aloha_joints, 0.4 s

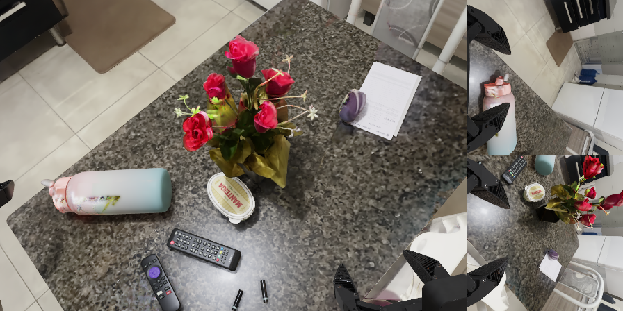R joints 58 -8 -48 -158 -28 44 32, 265 -348 219, 78 19 -59, 23 -97 0, 92. L joints 12 5 24 -154 -17 85 -46, 395 343 217, 80 -10 -59, -7 -100 7, 92. Camera 127 -206 810, 47 12 -88, 5 -99 -11
[0.209, 0.090, 0.412, -2.685, -0.305, 1.488, -0.803, 1.00, 1.016, -0.133, -0.831, -2.764, -0.497, 0.774, 0.554, 1.00]

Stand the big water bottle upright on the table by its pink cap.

[0.113, -0.004, 0.500, -2.618, 0.259, 1.560, -0.165, 1.00, 1.016, -0.133, -0.831, -2.764, -0.497, 0.774, 0.554, 1.00]
